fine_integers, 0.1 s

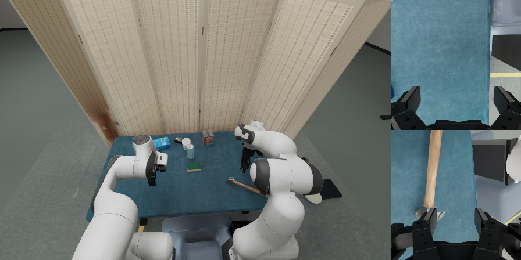R 420 -301 183, -54 23 -81, -80 14 58, 46. L 328 243 297, -2 0 -100, -100 2 2, 85. Camera -87 42 1128, 68 -3 -73, -4 -100 1
41973,-30060,18333,17209,-21327,-7883,4593,32773,24337,29668,21894,-22285,-198,8490

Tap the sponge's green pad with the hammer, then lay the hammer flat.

44355,-31133,12656,15237,-20509,-10757,4600,32772,24337,29668,21894,-22284,-198,8490
